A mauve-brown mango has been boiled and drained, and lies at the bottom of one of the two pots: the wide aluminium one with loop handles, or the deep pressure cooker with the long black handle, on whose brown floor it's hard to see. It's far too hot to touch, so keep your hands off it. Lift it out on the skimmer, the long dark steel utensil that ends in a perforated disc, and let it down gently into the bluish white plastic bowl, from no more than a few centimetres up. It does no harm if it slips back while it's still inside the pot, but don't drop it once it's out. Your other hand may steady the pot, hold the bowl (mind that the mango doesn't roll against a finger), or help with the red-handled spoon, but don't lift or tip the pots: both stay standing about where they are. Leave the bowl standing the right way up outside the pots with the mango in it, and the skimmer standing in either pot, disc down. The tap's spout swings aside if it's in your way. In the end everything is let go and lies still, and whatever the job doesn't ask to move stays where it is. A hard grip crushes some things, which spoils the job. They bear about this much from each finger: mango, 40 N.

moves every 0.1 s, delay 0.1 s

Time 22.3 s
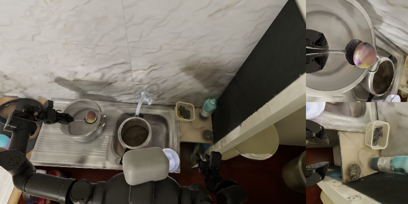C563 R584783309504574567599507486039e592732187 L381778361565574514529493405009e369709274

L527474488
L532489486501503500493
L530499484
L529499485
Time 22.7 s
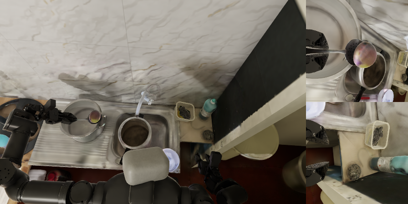C563 R584783309504574567599507486039e592732187 L393771356566574513526494404009e366706265

L531499484500502500493
L530499484
L531501485500502500493
L531502484500502501493
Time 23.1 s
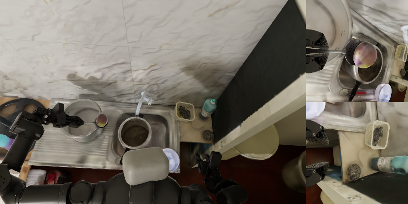C563 R584783309504574567599507486039e592732187 L405771350566574512525494403009e365705258

L531502484
L531502485500502500493
L532504485
L531505484499502500493
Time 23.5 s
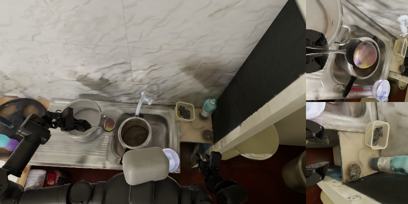C563 R584783309504574567599507486039e592732187 L417772345566574511523495403009e365705254

L531507483499503500493
L532508484
L531509483499502501493
L531510483
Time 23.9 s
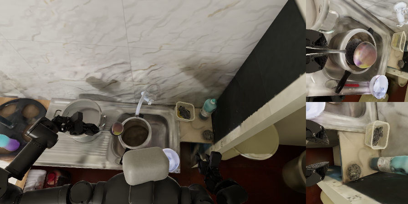C563 R584783309504574567599507486039e592732187 L430774339566575509520494402009e365705253

L533509483500502500493
L532509482
L531510482499503500493
L532510482
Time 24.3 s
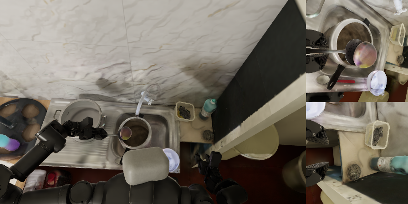C563 R584783309504574567599507486039e592732187 L442777333566575509519495402009e365705253

L532509483
L533509482499503500493
L533510483499503500493
L533509483499503500493
